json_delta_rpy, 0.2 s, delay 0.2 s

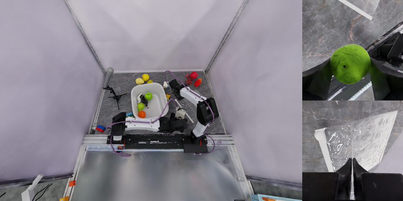R 343 -236 104, 42 -32 -85, 42 -76 49, 2. L 88 -168 154, 53 -53 -67, -55 -81 21, 63. Camera -165 11 957, 49 3 -87, 1 -100 -3

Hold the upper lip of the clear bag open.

{"right": {"rotation": {"roll": -0.1, "pitch": -0.1, "yaw": -0.1}, "grip": 0.00}, "left": {"position": {"x": 17.2, "y": -12.3, "z": -7.8}, "rotation": {"roll": 0.2, "pitch": -4.2, "yaw": -2.7}, "grip": 0.26}}
